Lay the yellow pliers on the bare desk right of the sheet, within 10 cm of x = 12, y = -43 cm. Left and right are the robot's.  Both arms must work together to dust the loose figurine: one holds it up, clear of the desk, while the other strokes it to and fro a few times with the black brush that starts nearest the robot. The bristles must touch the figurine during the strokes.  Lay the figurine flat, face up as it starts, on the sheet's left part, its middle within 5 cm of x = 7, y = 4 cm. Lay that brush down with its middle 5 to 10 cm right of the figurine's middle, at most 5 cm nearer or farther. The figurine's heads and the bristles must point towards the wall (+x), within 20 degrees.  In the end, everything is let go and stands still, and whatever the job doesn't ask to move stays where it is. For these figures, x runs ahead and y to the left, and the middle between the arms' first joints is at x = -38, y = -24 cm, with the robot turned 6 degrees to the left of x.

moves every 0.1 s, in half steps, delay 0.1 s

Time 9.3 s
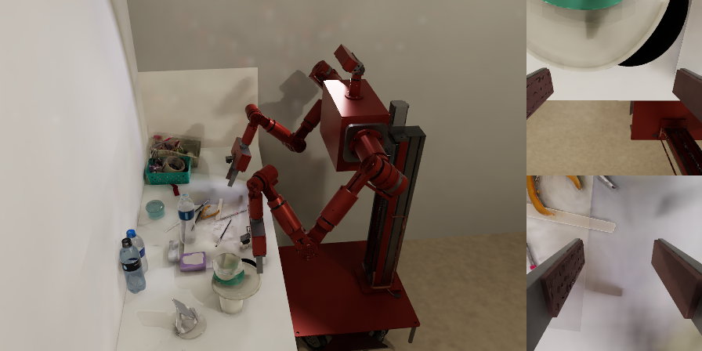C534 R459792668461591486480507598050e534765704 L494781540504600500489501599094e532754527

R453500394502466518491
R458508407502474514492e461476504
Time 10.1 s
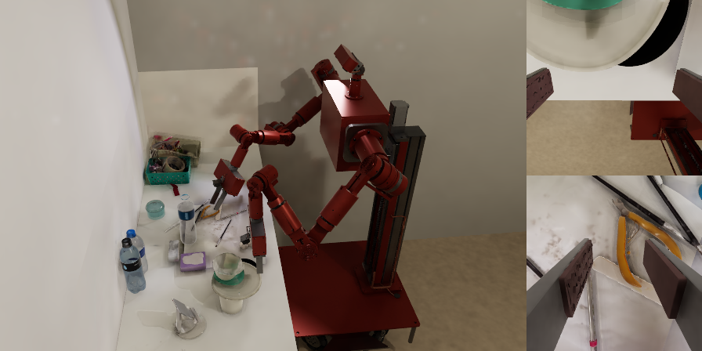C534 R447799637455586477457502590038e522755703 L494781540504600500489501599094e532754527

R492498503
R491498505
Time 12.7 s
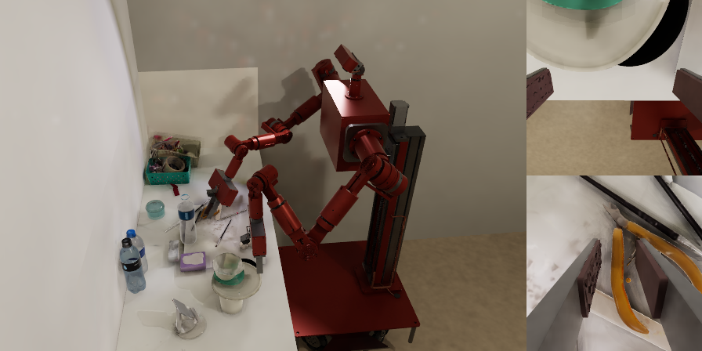C534 R440809635453586478459501591025e519752703 L494781540504600500489501599094e532754527

R500506500
R500506500
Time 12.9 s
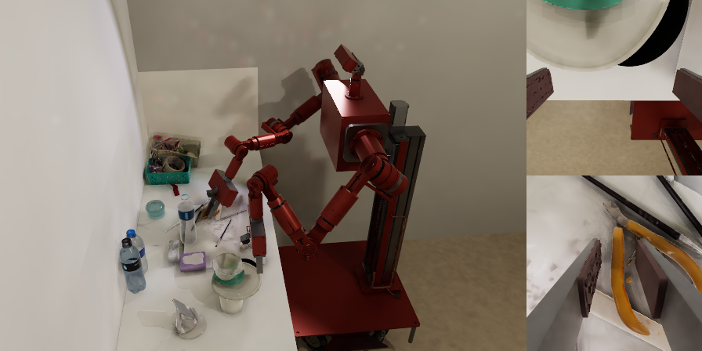C534 R440809635453586478459501591025e519752703 L494781540504600500489501599094e532754527

R500504500
R500504500e491498509
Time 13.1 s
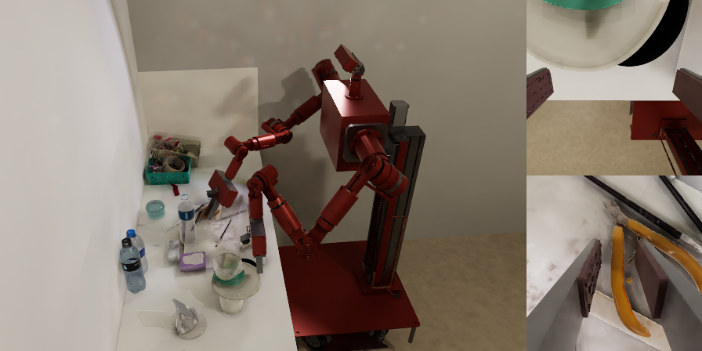C534 R440810635453586478459501591025e519752703 L494781540504600500489501599094e532754527

R500504500e489498509
R500500500
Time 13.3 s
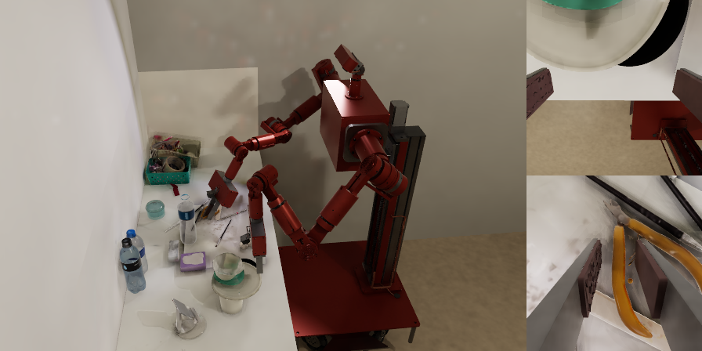C534 R440810635453585478459501591025e518752704 L494781540504600500489501599094e532754527

hold
R500500502
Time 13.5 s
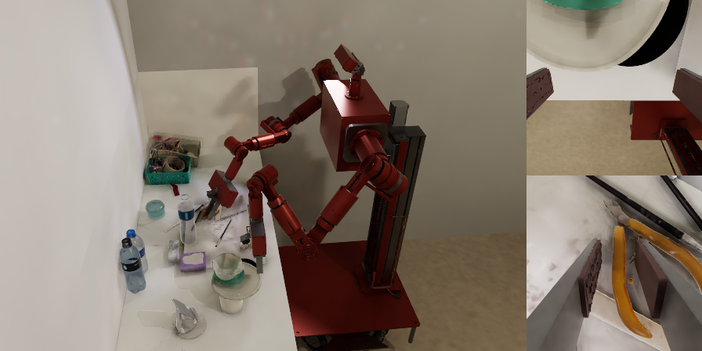C534 R440810635453585478459501591025e518752704 L494781540504600500489501599094e532754527

R502498502
hold
hold
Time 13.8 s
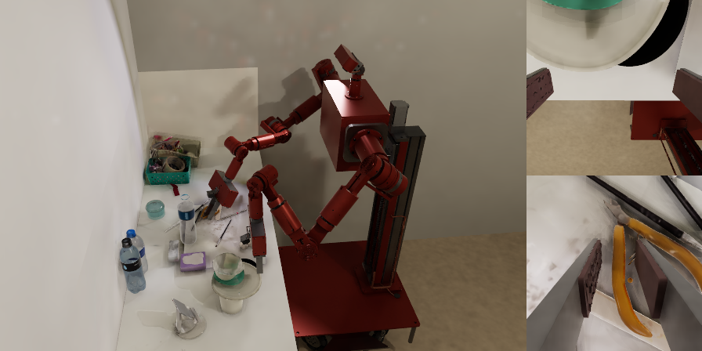C534 R440810635453585478459501591025e518752704 L494781540504600500489501599094e532754527

hold
hold
R500500500500500500476
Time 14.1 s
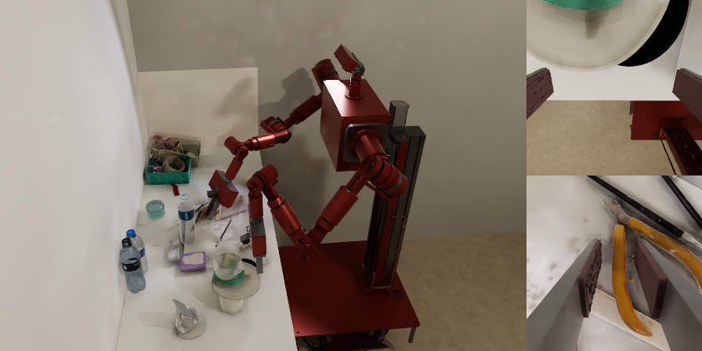C534 R440810635453585478459501591025e518752704 L494781540504600500489501599094e532754527

R500500500500500500476
R500500500500500500492
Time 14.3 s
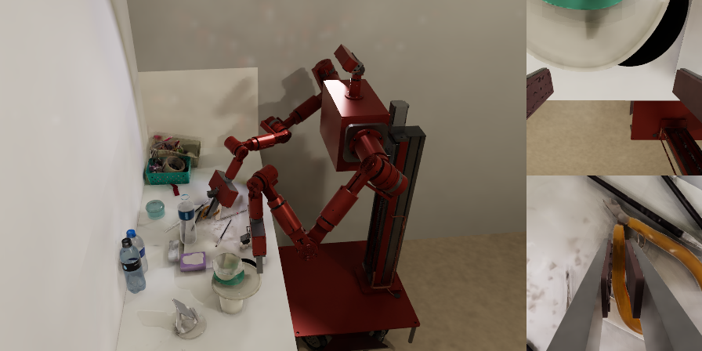C534 R440810635453585478459501591009e518752704 L494781540504600500489501599094e532754527

R500500500500500500493
R500500500500500500493
R500500500500500500493
R500488502
R500476504
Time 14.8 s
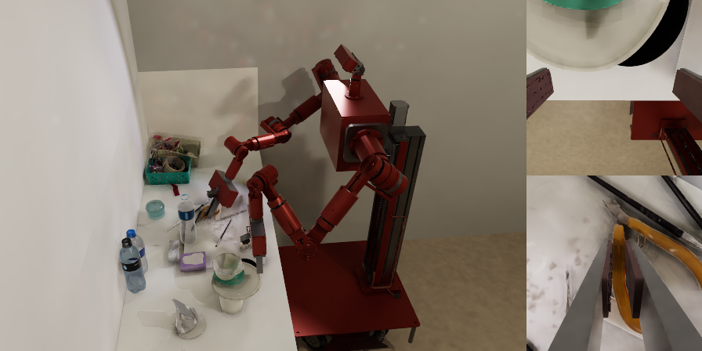C534 R440810635453586478459501591009e518752704 L494781540504600500489501599094e532754527

R505452513
R508434523
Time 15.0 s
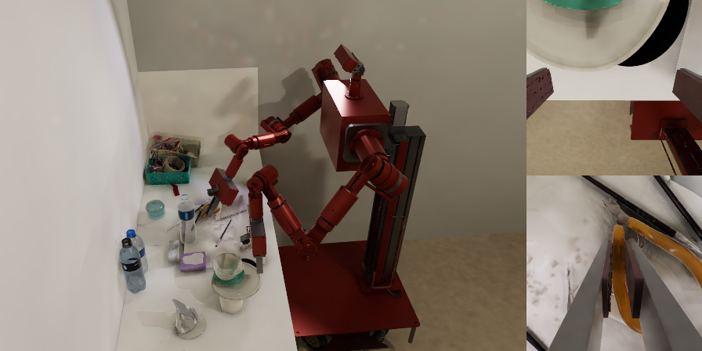C534 R441806636453586478460501591009e518752705 L494781540504600500489501599094e532754527

R515450550
R522468575500504500493
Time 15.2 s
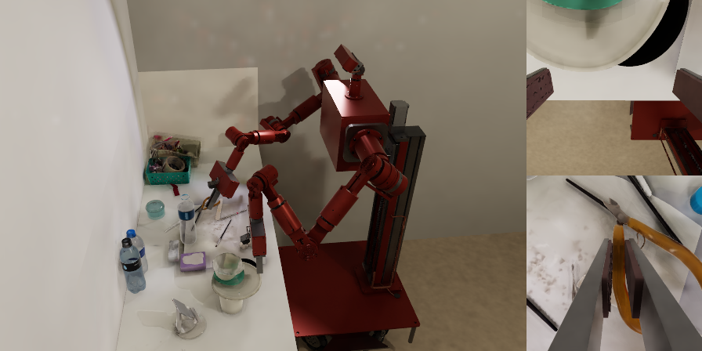C534 R442799639453585478459501591008e517754707 L494781540504600500489501599094e532754527

R528490596
R533504608500504500493
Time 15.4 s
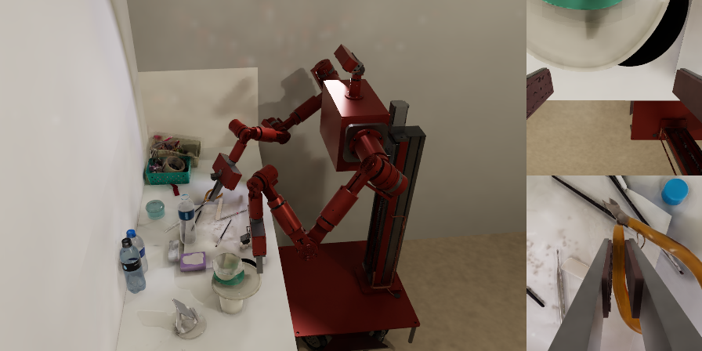C534 R444796648452585479461501592008e518759713 L494781540504600500489501599094e532754527

R534508614500506500493
R534508612500506500493e517546584
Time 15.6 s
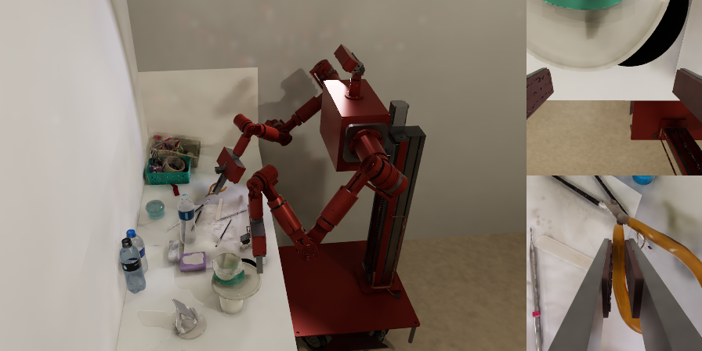C534 R448796660452585479462501593008e521765721 L494781540504600500489501599094e532754527

R531518602e520540579
R528526592502504498493
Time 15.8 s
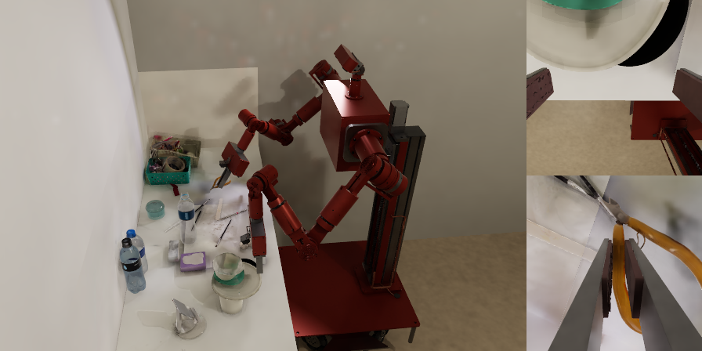C534 R451797672451585480464502593008e523770729 L494781540504600500489501599094e532754527

R519540564
R510550535
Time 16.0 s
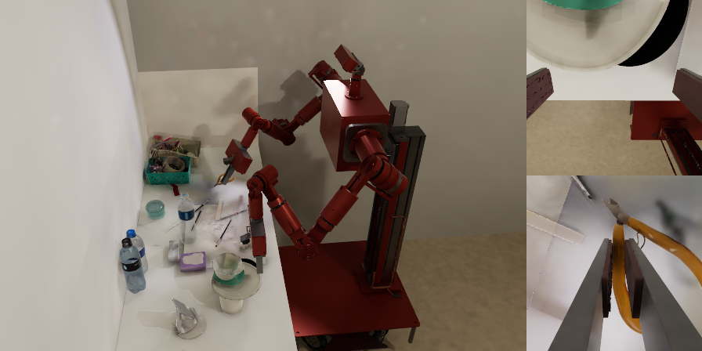C534 R454800681452586481466501594008e526774736 L494781540504600500489501599094e532754527

R506542519
R503528510
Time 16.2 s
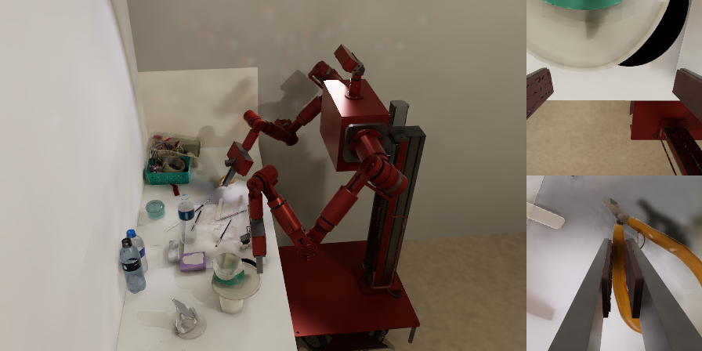C534 R455805684452586482466501594008e529776739 L494781540504600500489501599094e532754527

R501522506
R500516502
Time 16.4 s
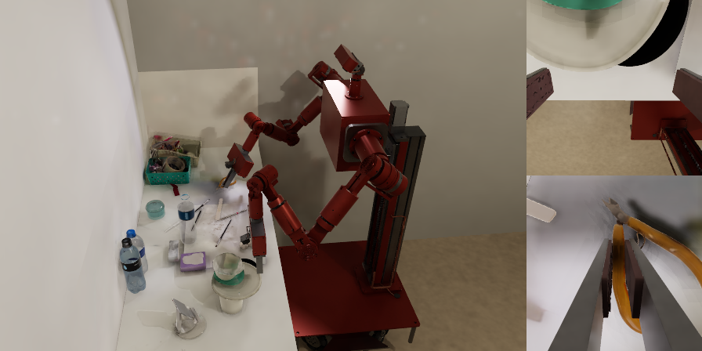C534 R455808685452586481466501594008e531777740 L494781540504600500489501599094e532754527

R500508500500500500517
R500502500500500500517
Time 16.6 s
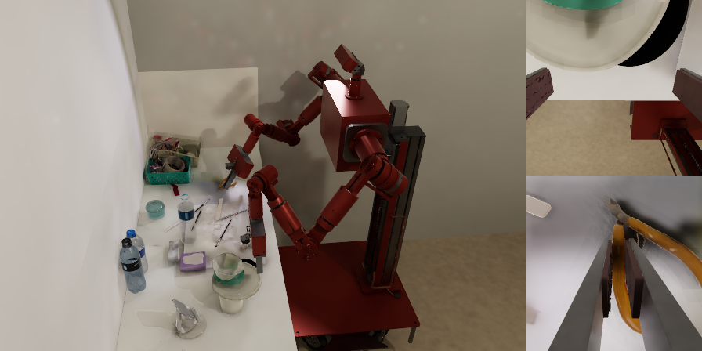C534 R455809685452586481466501594013e532778741 L494781540504600500489501599094e532754527

R500500500500500500507
hold
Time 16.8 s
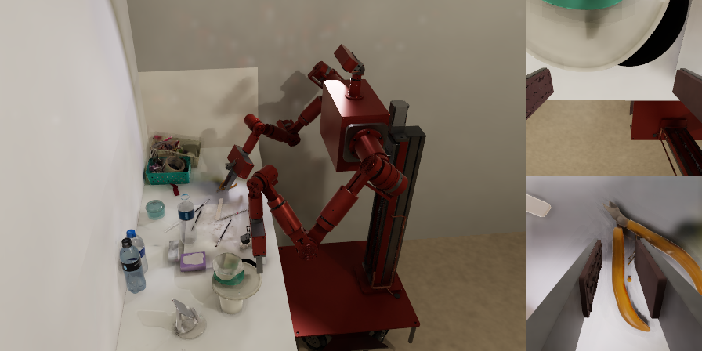C534 R455809685452586481466501594024e532778741 L494781540504600500489501599094e532754527

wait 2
R500488500
R500474500
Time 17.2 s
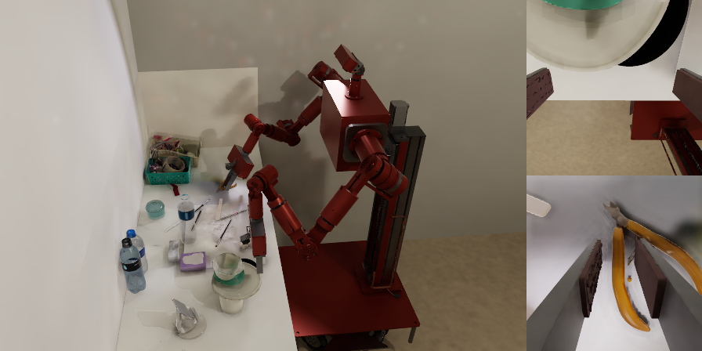C534 R455809685452586481466501594024e531778741 L494781540504600500489501599094e532754527

R501452494
R499434486
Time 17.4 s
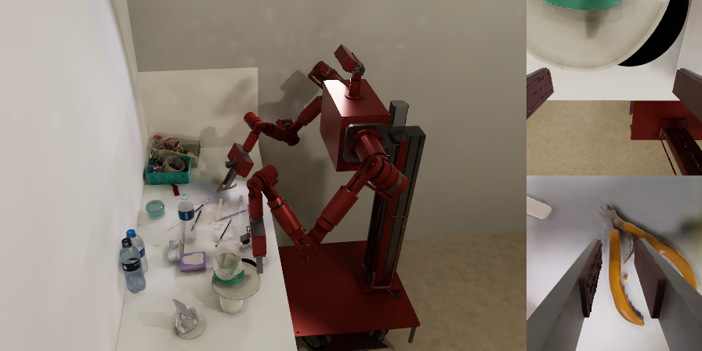C534 R455806685452586482466501594024e530777740 L494781540504600500489501599094e532754527

R500446460498486502500
R500464440498472504500e485484470
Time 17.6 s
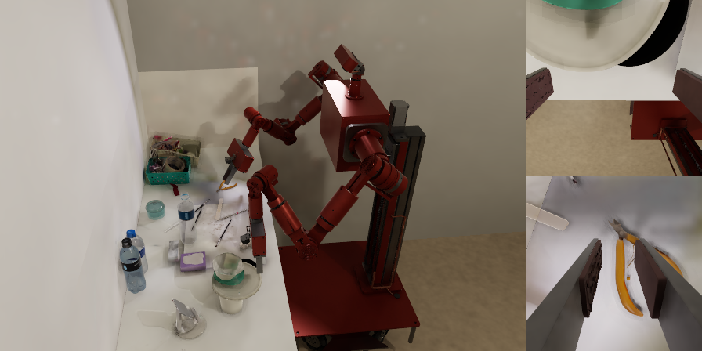C534 R455799683452586481464501593024e527775737 L494781540504600500489501599094e532754527

R501482412498462502505e488484463
R504492386496458502505
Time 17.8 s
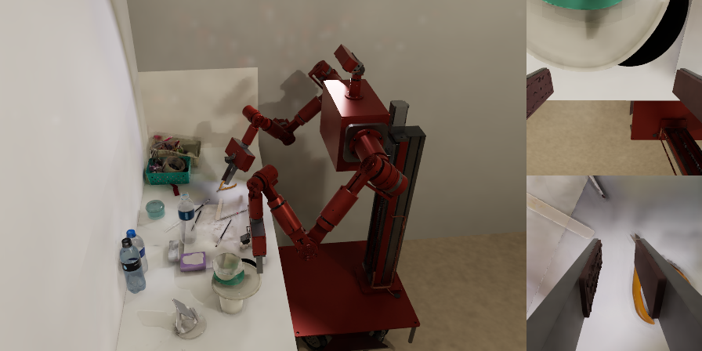C534 R455796675454585474453501588026e525773734 L494781540504600500489501599094e532754527

R505492380496456504505
R505494380496454504500
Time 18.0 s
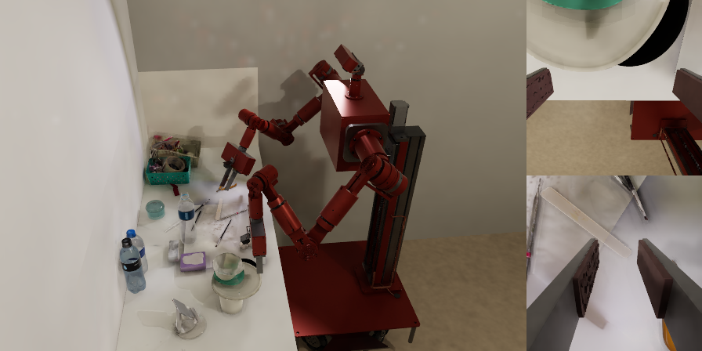C534 R456796663459584466439502579030e523770730 L494781540504600500489501599094e532754527

R503492378496454504500
R505492378498454502500
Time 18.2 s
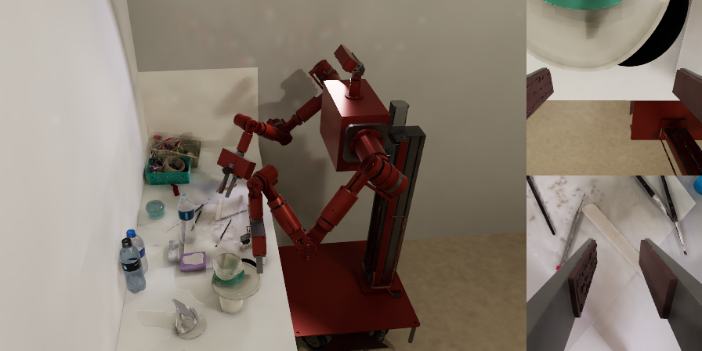C534 R456795649464583457425502567032e520767725 L494781540504600500489501599094e532754527

R504492384498456502506
R504492388496458504506
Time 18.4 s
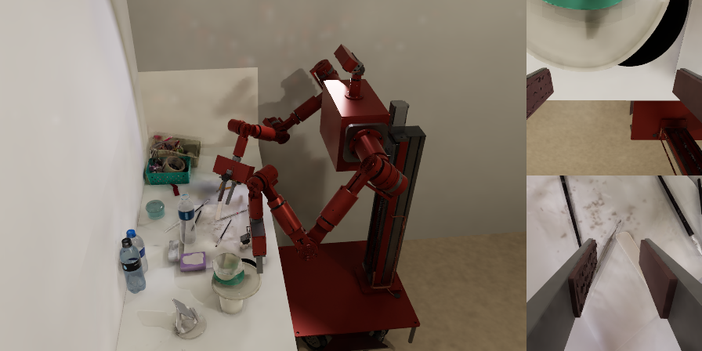C534 R457795636472583451415502552034e517761719 L494781540504600500489501599094e532754527

R504498406496464504500
R504502424498468502500
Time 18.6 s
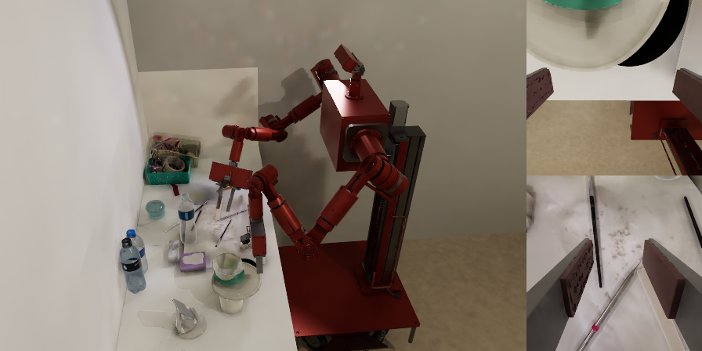C534 R457795625479582446408502538037e514755714 L494781540504600500489501599094e532754527

R503514436498484500500
R502522442
